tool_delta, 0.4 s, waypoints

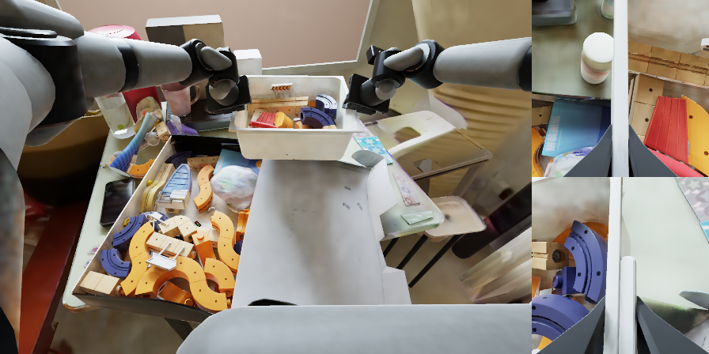R 216 352 604, -22 72 65, 95 30 -1, 20. L -66 361 610, 23 74 63, 96 -27 -3, 9. Base. Camera 608, 0 71 70, 100 -1 0

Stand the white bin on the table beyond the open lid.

R500500500500500500480 L500500500500500500491 B510484506
